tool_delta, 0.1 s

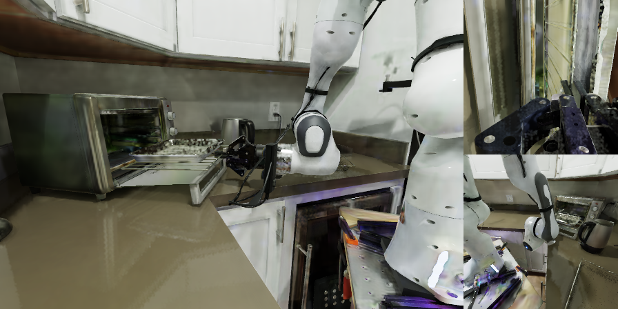R -38 160 687, -98 -1 18, 0 -100 -2, 9. Camera 264, 0 23 97, 100 -1 0

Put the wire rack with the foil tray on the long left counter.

R503539489490502502492
